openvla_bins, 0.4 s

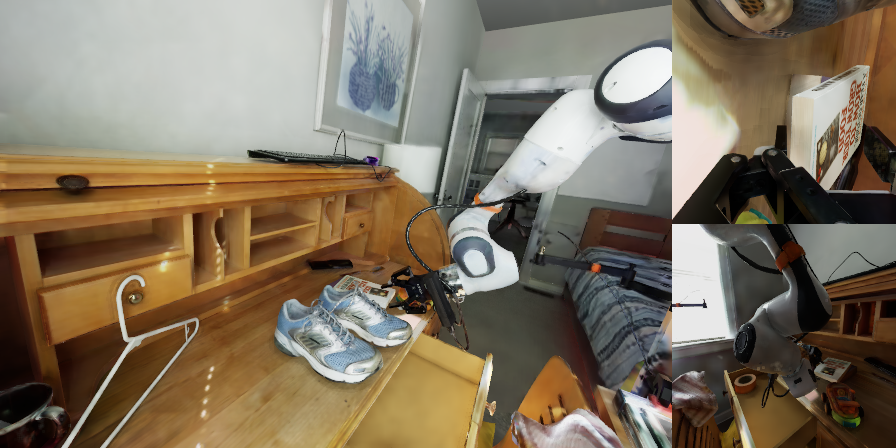R 157 218 817, -82 33 46, -38 -92 -2, 60. Camera 592, 10 -96 -25

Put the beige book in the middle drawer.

120 127 131 128 128 128 174
